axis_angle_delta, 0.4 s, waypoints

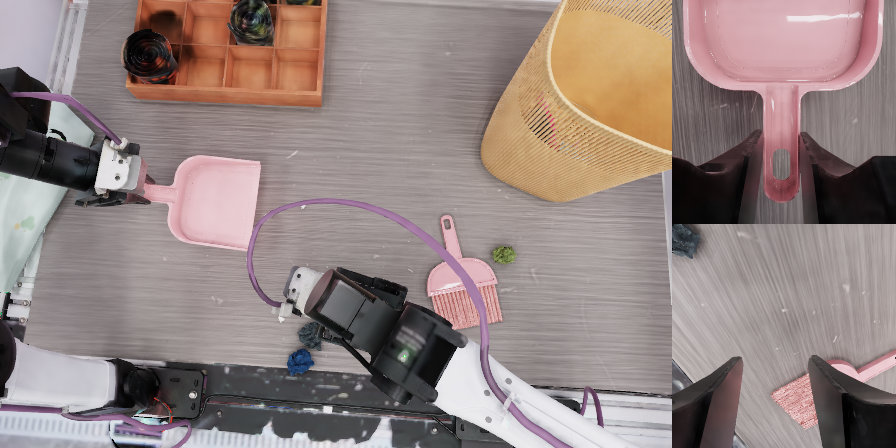R 158 -54 88, 20 23 -95, 96 -26 14, 48. L 306 296 121, -2 -69 -72, -100 3 0, 25. Camera 161 -1 751, 18 1 -98, 7 -100 0

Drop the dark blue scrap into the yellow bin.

right position: -5.5 5.4 -0.4; rotation: -0.37 0.11 0.92 32.1; gripper: 4.8
left rotation: -0.96 -0.13 0.25 0.1; gripper: 0.0
